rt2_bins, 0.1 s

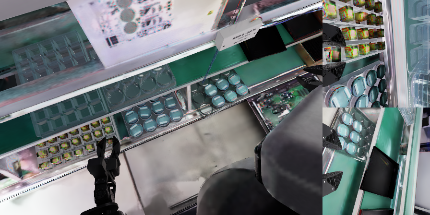R 264 -437 237, 76 30 -57, 38 -93 1, 44. L 347 333 66, 85 -19 -50, -22 -98 0, 30. Camera 163 171 852, 28 -11 -95, -38 -93 0

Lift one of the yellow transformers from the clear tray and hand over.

0 128 129 129 128 128 128 136 128 128 132 128 128 128 204
